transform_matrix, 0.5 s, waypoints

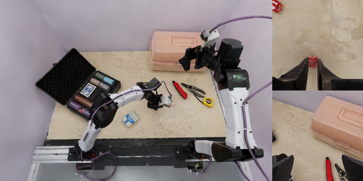R 374 -240 394, 85 39 -37, 42 -91 0, 90. L 268 -121 30, -21 -59 -78, -95 31 3, 16. Camera -83 7 925, 47 0 -88, -1 -100 -1
right matrix: 0.334 0.417 0.845 0.374 0.149 -0.909 0.390 -0.240 0.931 -0.005 -0.366 0.394; gripper: 0.090
left matrix: -0.225 -0.951 -0.213 0.268 -0.749 0.309 -0.586 -0.121 0.623 0.027 -0.782 0.030; gripper: 0.016

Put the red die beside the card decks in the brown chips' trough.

right matrix: 0.333 0.416 0.846 0.374 0.145 -0.909 0.390 -0.240 0.932 -0.007 -0.363 0.394
left matrix: -0.219 -0.953 -0.207 0.266 -0.745 0.301 -0.596 -0.087 0.631 0.024 -0.776 0.124; gripper: 0.000
